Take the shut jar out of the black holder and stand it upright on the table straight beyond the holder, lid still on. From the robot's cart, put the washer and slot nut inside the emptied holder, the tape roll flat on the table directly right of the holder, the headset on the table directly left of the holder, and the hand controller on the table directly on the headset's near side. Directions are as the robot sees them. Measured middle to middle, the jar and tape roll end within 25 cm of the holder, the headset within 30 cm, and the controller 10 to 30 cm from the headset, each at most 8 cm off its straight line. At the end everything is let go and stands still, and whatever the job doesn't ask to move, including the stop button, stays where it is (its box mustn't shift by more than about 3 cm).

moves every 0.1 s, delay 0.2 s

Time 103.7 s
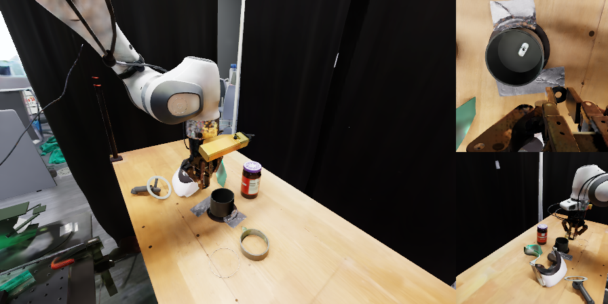C527 R484592367501600502427502432019e414456302

R536532512498508501490e533528525
R527534509498506500490
R517534508498504500490
R511533507498504500490
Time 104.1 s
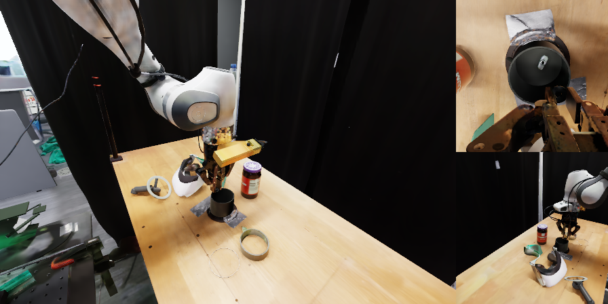C527 R493597369500600502422501437019e421461308

R510532507499503499490
R511529507499503498490
R512526507500503498490
R512524507500503498490
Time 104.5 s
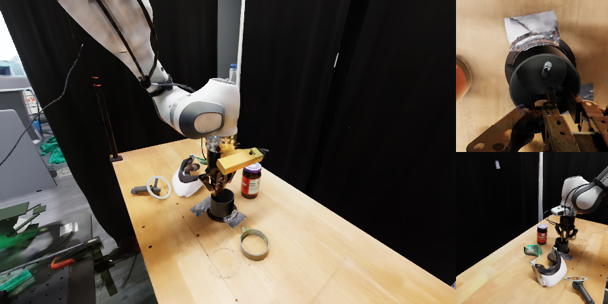C527 R494604370498600500422498438019e425465311

R511524506500503498490
R510524506500503498490
R510524506501503498490
R510521506501503498514
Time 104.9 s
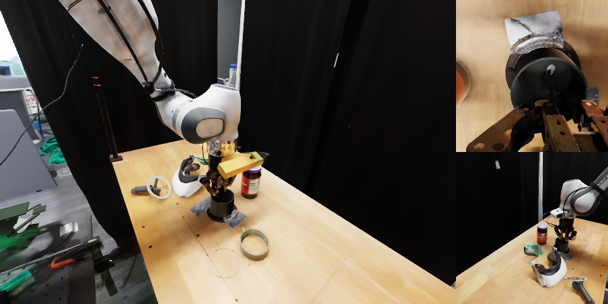C527 R494607370498600499421498438019e426466312

R511518506501503497508
R511515506501502497508
R508514504
R507514503
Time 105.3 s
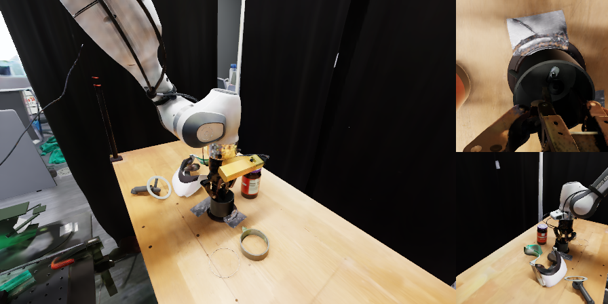C527 R495609371499600500421499439027e427468313

R507513503
R507512503
R506509503
R505505502
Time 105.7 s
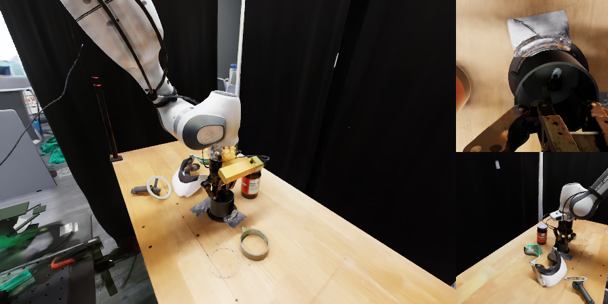C527 R496611371499600500420500439027e428469314

R503501501
R502498500
R500497499
R500498498
